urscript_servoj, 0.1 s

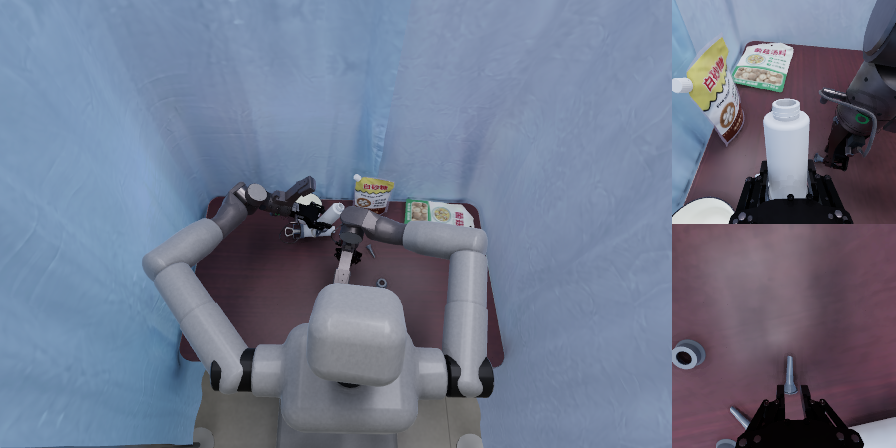R joints 91 11 -118 -77 2 -14 63, 414 -11 46, 0 1 -100, 23 97 1, 18. L joints -90 41 114 -71 -73 -1 -52, 507 61 170, 4 -85 -53, -99 -9 8, 43. Camera -124 41 1285, 48 -1 -88, 2 -100 2
servoj([1.5908, 0.1954, -2.0542, -1.3443, 0.0337, -0.2384, 1.1056]) # right
rq_move(188) # right
servoj([-1.5654, 0.7069, 1.9967, -1.2471, -1.2814, -0.0187, -0.9022]) # left
rq_move(98) # left

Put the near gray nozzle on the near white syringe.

servoj([1.5733, 0.1689, -2.0996, -1.3177, 0.0370, -0.2324, 1.0655]) # right
rq_move(255) # left
